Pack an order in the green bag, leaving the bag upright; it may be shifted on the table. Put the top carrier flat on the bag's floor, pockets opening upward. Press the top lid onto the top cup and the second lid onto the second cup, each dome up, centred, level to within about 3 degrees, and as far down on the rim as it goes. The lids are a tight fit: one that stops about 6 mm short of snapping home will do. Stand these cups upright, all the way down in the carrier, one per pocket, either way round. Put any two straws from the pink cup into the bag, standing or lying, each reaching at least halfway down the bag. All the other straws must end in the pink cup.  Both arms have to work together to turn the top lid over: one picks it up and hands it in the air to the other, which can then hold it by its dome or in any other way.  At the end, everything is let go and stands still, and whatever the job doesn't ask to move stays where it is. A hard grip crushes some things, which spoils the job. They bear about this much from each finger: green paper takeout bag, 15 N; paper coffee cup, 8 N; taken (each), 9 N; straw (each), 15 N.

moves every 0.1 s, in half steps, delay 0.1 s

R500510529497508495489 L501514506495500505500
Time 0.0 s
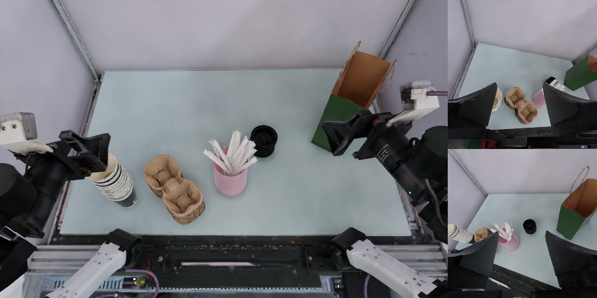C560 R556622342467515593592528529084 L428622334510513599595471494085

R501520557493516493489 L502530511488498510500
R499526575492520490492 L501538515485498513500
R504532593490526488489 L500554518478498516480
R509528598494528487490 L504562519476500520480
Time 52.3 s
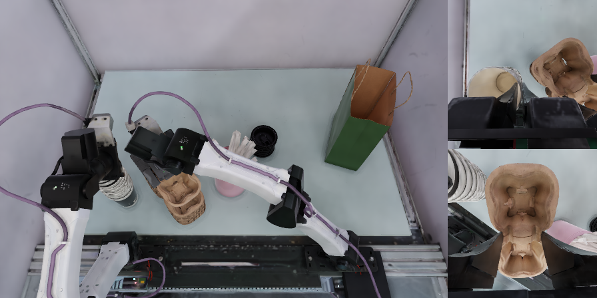C560 R455683347462580547577499563068 L422677348498569572600498504007

R541382553517514526500 L498382500
R555346562522516535500 L500364500500500502500
R548368556519516530500 L501414494
R559376554519516528500 L512436511491504502500
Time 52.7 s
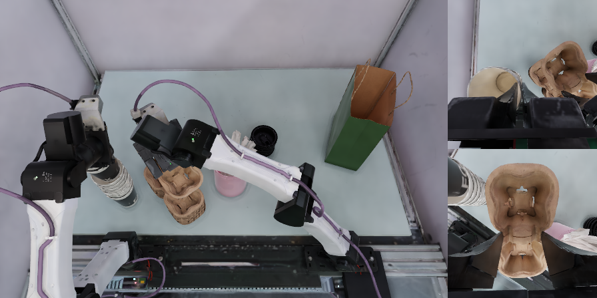C560 R459671351457573553580503561068 L422658350498566575600498504007

R561394553518518524500 L520450531489506502500
R568416548515518517500 L530454555492510500500
R575416552515520515500 L532464574498510502500
R578420548515520515500 L534492578496510501500
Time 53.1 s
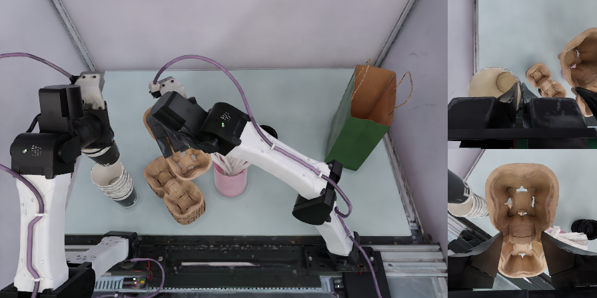C560 R467656357454565561583507555068 L426649356502569573600499499007

R558440538512514513500 L526494554500508500500
R560454534510514510500 L529480559508508500500
R566460536511516508500 L535476568511508498500
R578462538511518506500 L547478583511512498500
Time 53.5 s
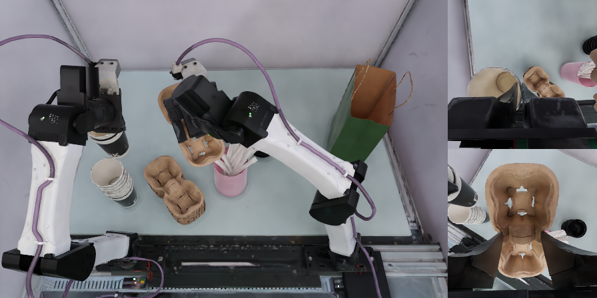C560 R477647362455559567587509549068 L430652365505573568600500493007

R564460535511516508500 L537484572509508498500
R569458534511518508500 L539490571509508498500
R573464533509518508500 L544486568511508498500
R585476533507520504500 L556482578513512496500
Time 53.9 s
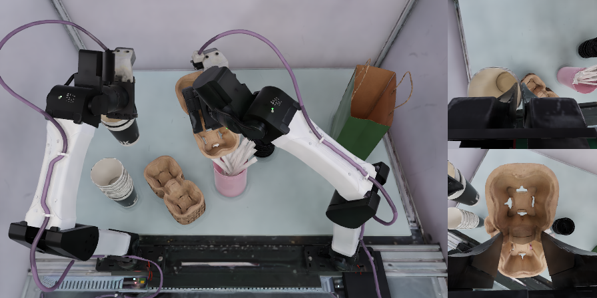C560 R487642365459555573590509543068 L436653375509574567599500488007

R569480530505518503500 L544484566511508498500
R574478527507518504500 L544492566509508498500
R575482525508518502500 L548494565511508498500
R589492526506520499500 L561494571511510496500
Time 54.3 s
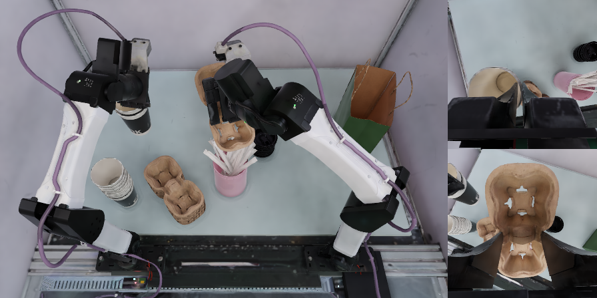C560 R498640368465554577593508536068 L443654384512574567598500482007

R573490525506518501500 L551494561511508496500
R575490523506518501500 L551498561509508496500
R578494519506518501500 L553498559511508496500
R590506520505520497500 L566498566511510496500
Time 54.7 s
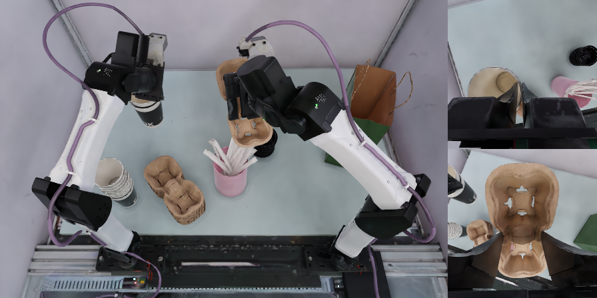C560 R510639370472552580596507528068 L451658392516574566597500477007

R572502518504518499500 L557496554511508496500
R571502512504518499500 L559502554509508496500
R572506508504518499500 L559504552509508496500
R587520505503522496500 L570504561511510496500
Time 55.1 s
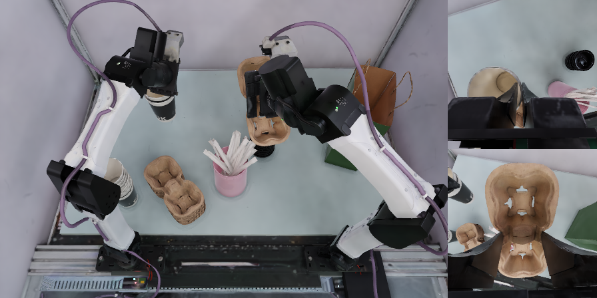C560 R521639371480552583598506520068 L459661399519573565596500472007

R572514506503518496500 L559502550509508496500
R573510504504518499500 L560510547509508496500
R571514502504518499500 L563512543509508496500
R584528498501522496500 L574512547511510494500
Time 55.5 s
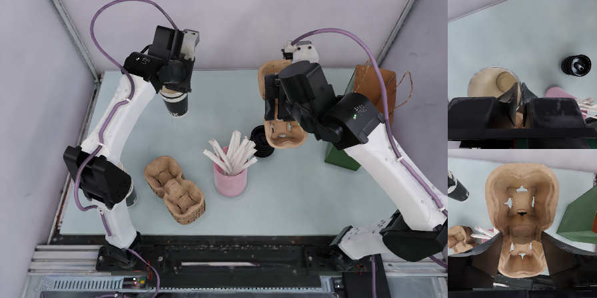C560 R533641370488552585599504512068 L468666406523574564594500467007

R567522501503518496500 L563506541509508496500
R566520497505518497500 L563512541509508496500
R568524495503520496500 L563512541509508496500
R579534491501522494500 L575514545509508494500
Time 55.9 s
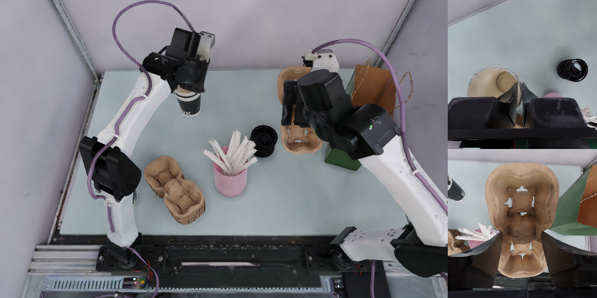C560 R544644367496552586600502504068 L477671410526574563592500462007

R564524496503520496500 L564510539509508494500
R538516501502512498500 L567518534507508495500
R515506509502506498500 L566522527507508495500
R503508515 L578524530509510494500
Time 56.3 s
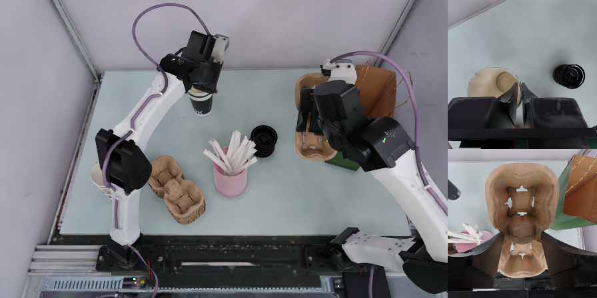C560 R553647365503551586600501496068 L486677414529574561591500458007

R501510515 L566516525509508494500
R501512515 L568520526507508493500
R501512515 L568518528509508494500
R502512513 L579520532510508492500
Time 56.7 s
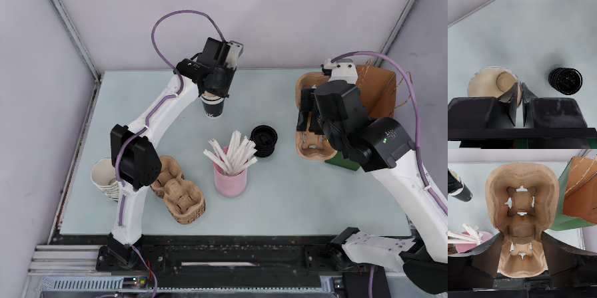C560 R553647365503550586600501496068 L496684416532574560588500453007

R500508510 L566516525507506493500
R499504506 L568524517507508495500
L567528513507508495500
L571528512507508493500
